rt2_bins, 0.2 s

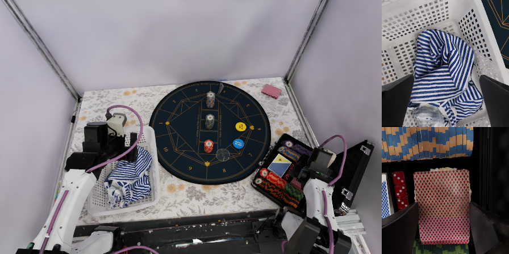R 175 -447 44, 39 -45 -80, -73 -69 3, 63. L 306 245 185, 67 -22 -71, -28 -96 3, 88. Camera -101 15 930, 54 -3 -84, -9 -100 -2

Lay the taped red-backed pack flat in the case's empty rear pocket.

0 129 127 123 128 129 128 112 128 128 128 128 128 128 0
